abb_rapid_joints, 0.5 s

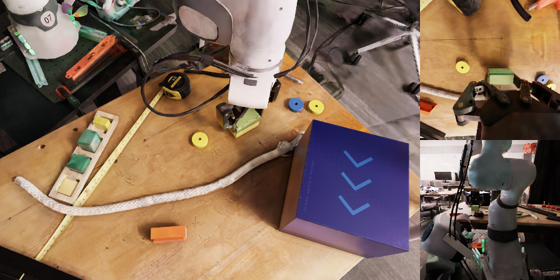R joints 17 27 -6 -112 4 141 24, 616 116 29, 1 0 -100, 28 96 0, 64. Camera 779 -190 588, -30 35 -89, 75 66 0
MoveAbsJ [16.6,26.9,-6.1,-111.8,3.6,140.5,24.1], vmax, fine, tool0;
g_MoveTo 63.8;

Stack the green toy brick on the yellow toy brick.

MoveAbsJ [16.5,27.4,-6.1,-110.9,3.9,139.4,23.9], vmax, fine, tool0;
g_MoveTo 81.8;
